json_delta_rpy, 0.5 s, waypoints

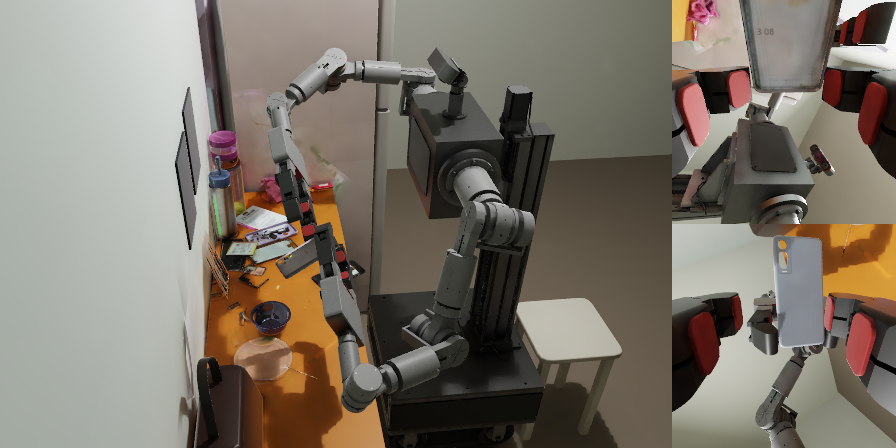R 442 206 338, -11 90 -42, -35 -43 -83, 106. L 367 235 307, 2 -97 26, 31 25 92, 63. Camera 493 1561 1273, -8 -82 -56, -99 10 0

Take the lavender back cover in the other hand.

{"right": {"position": {"x": 0.8, "y": -1.1, "z": -0.7}, "rotation": {"roll": -0.3, "pitch": -0.1, "yaw": 0.0}}, "left": {"position": {"x": 5.4, "y": 3.6, "z": 10.7}, "rotation": {"roll": -4.2, "pitch": 0.1, "yaw": 1.5}, "grip": 0.49}}
